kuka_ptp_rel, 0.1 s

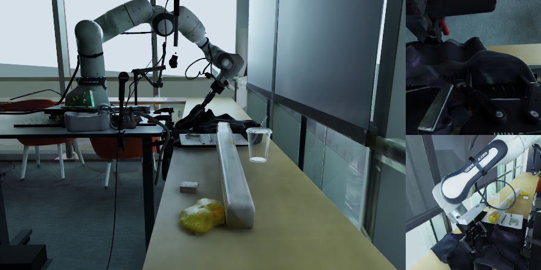R joints 9 64 24 -68 -7 95 30, 505 294 116, -62 -3 -79, 0 100 -4, 76. Camera 512 -1566 365, 0 98 -22, 100 0 0

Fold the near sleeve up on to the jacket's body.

PTP_REL {A1 -0.08, A2 -0.20, A3 -0.06, A4 -0.50, A5 -0.20, A6 0.99, A7 0.08}
GRIP(38.1)
